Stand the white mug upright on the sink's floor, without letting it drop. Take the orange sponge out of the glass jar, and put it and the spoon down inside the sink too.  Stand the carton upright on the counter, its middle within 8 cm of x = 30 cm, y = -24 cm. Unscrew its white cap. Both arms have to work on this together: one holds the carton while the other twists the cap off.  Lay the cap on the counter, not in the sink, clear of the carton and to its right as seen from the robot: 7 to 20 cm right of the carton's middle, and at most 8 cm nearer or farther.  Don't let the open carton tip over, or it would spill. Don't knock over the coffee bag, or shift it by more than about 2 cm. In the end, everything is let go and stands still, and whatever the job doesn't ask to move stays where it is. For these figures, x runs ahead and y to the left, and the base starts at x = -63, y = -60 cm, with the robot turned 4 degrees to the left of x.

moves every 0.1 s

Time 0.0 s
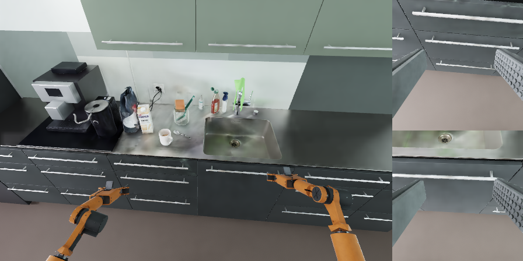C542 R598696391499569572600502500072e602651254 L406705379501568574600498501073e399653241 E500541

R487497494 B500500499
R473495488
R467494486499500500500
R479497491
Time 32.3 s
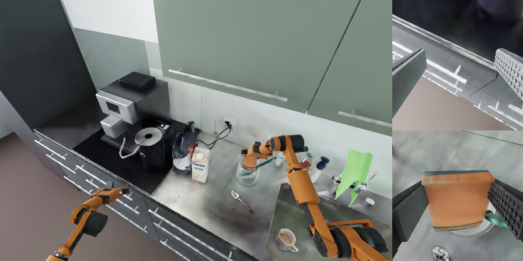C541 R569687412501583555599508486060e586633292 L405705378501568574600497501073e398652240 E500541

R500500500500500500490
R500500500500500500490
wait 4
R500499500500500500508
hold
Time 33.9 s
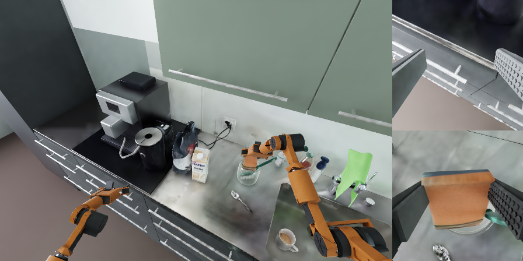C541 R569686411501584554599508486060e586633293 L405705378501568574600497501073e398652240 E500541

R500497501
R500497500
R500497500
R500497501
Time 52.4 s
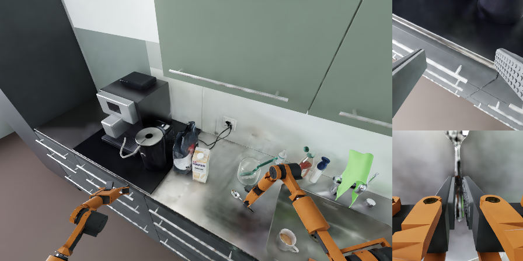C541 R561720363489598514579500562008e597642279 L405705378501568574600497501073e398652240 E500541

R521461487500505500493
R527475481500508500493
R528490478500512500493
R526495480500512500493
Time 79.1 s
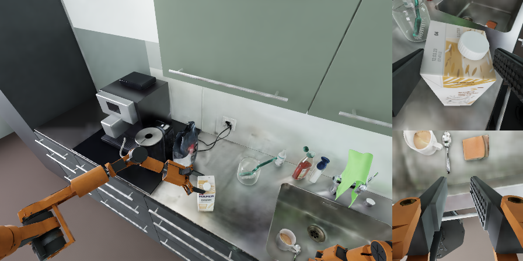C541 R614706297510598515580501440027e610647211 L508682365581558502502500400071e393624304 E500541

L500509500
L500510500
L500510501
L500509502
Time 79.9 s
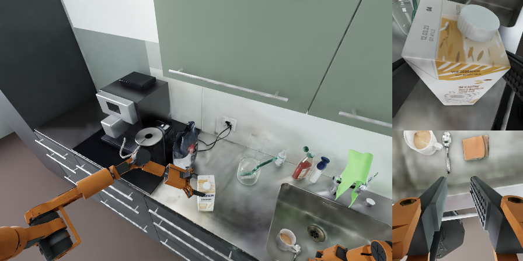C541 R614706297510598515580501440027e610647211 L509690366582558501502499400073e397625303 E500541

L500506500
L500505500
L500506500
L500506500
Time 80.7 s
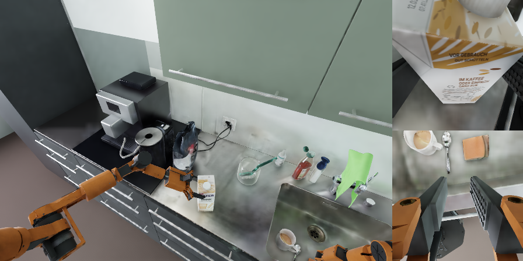C541 R614706297510598515580501440027e610647211 L509694366582558501502499400073e400626303 E500541

L500503500
L499504500
L500505500
L500505500
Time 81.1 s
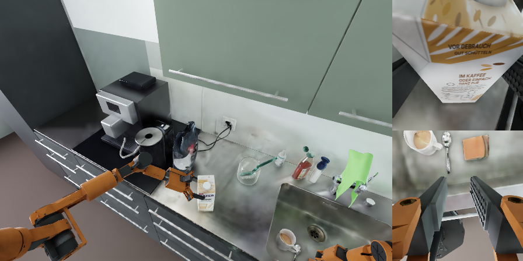C541 R614706297510598515580501440027e610647211 L509696366582558501502499400073e400626303 E500541

L500503500
L500502500
L500504500
L500505500
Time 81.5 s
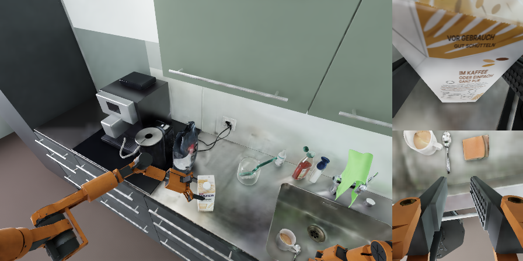C541 R614706297510598515580501440027e610647211 L509697366582558501502499400073e401626302 E500541

L500504501
L498502500500499500460
L497501500500499500460
L498501500500500500460
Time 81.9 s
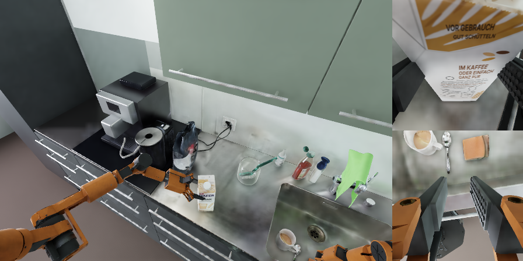C541 R614706297510598515580501440027e610647211 L508698366582558502503500400065e401627302 E500541

L500500500500500500460
L500500500500500500460
L500501500500500500460
R488496508500500500522
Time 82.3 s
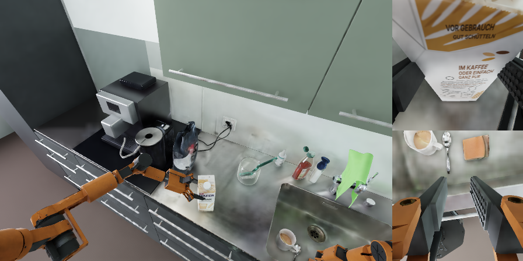C541 R614706297510598515580501440027e610647211 L508698366582557502503500400065e401627302 E500541

R476493516500500500523
R470491521501500501516
R481495513
R481495512501503501500
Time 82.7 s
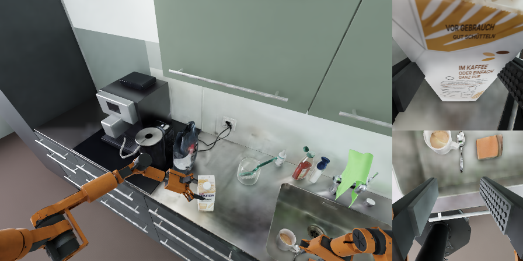C541 R604703303510598515579501439048e604650220 L508698366582557502503500400065e401627302 E500541

R474492515501505501500
R470490520501506502500
R482494513501504502500
R481494512501503502500
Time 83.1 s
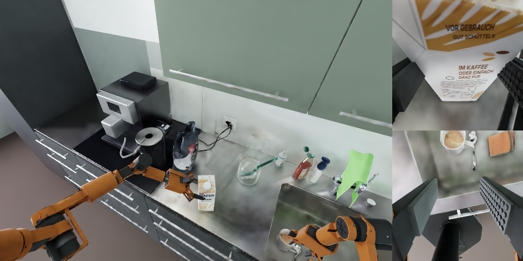C541 R595700309509598516574504433048e596652228 L508698366582557502503500400065e401627302 E500541

R475492515501505502500
R470490519502506502500
R481494512501503501500
R481493511500503501500
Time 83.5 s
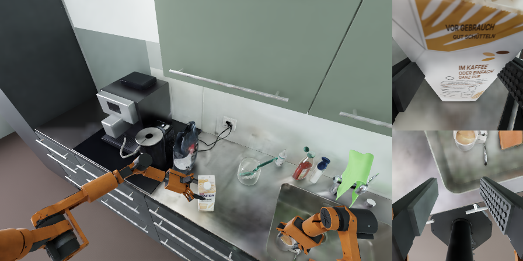C541 R585697314507598516570506428048e588652234 L508698366582557502503500400065e401627302 E500541

R475491515501505502500
R471489519502506502500
R482493511501504501500
R481492511501503501500
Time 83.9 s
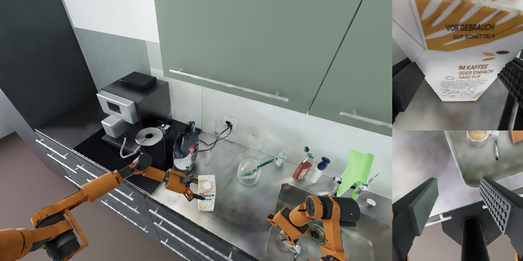C541 R576693321506598518565510425048e581651240 L508698366582557502503500400065e401627302 E500541

R475489515501505502500
R470487518501506502500
R481491511501503502500
R482491510501503502500e493497514
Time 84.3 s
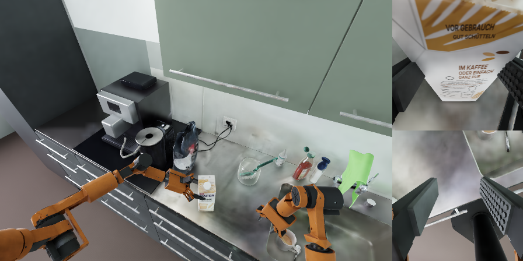C541 R566689326504598518559512420048e572649248 L508698366582557502503500400065e401627302 E500541

R476488513501505502500e489495519
R471485516501506502500
R481490510501504501500
R481490510501503501500
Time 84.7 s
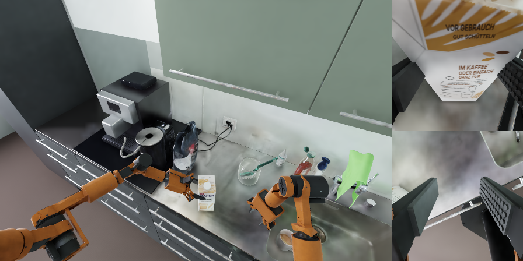C541 R557685331504598519552515416048e567647254 L509698366582557502503500400065e401627302 E500541

R476488514501505502500e492494520
R471485517501505502500e491492523
R483490511
R482491511501504501500
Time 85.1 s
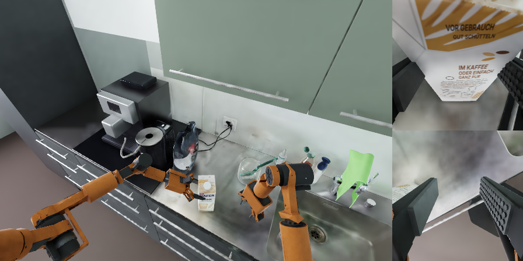C541 R548680336503598520546516413048e563644261 L509698366582557502503500400065e401627302 E500541

R475490515501506502500
R470488517501505503500e493491522
R481492511501503502500e505496518
R483493512501503501500
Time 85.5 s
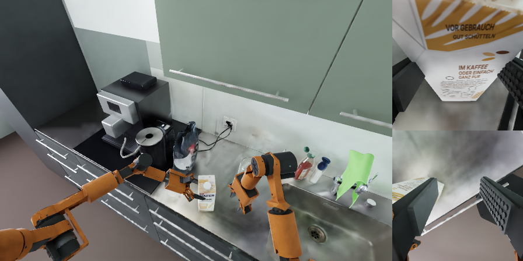C541 R538677342501598521539519410048e560641268 L509698366582557502503500400065e401627302 E500541

R476492516501505501500
R471490519502505502500e490488520
R481494512501503501500e503494518
R482494513501503501500
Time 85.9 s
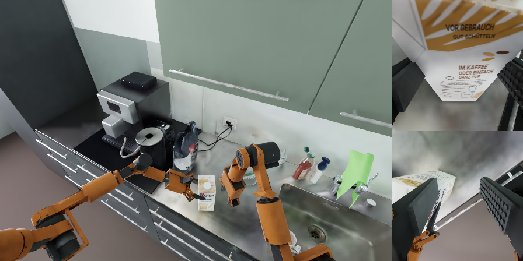C541 R529674348501597522533521408048e557637274 L509698366582557502503500400065e401627302 E500541

R476493517501505502500
R472492518501505502500
R481495512501504501500e502491518
R485497510501503501500e508494518
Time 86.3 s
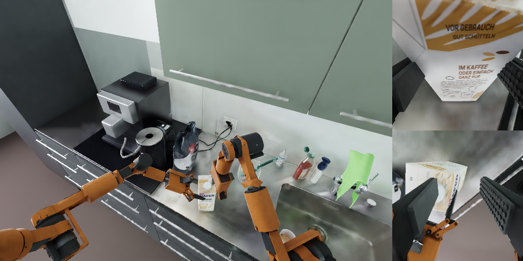C541 R519672353499597523526523406048e554633279 L509698366582557502503500400065e401627302 E500541

R488498512
R487497511501502501500
R489498508
R491499506500502501500e507495514
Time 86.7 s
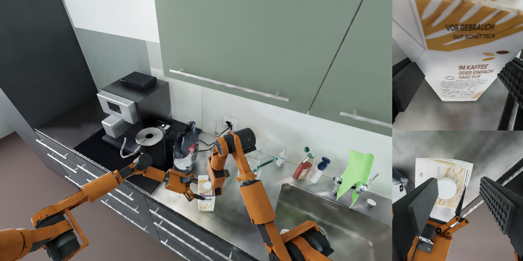C541 R514671357499597524523524406048e554630283 L509698366582557502503500400065e401627302 E500541

R493499505e511495516
R496498505
R496499504
R496499503500501500500
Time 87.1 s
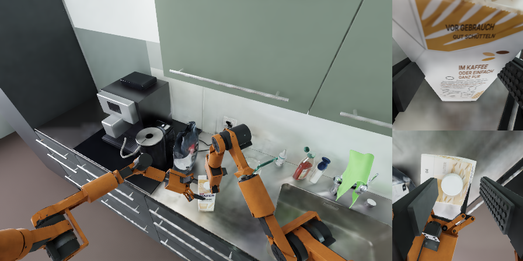C541 R513671359500597524521523405048e556628288 L509698366582557502503500400065e401627302 E500541

R496500503e508497510
R495499503e510497512
R498499503501500500500
hold
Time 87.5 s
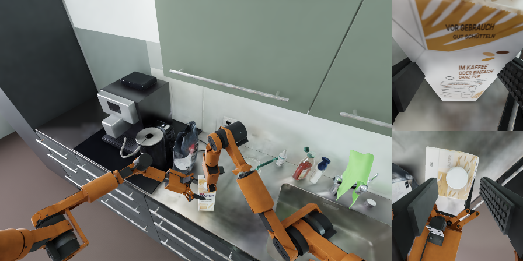C541 R510670360499597525521524405048e557627291 L509698366582557502503500400065e401627302 E500541

hold
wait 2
R500506502
R500512504
R500514504
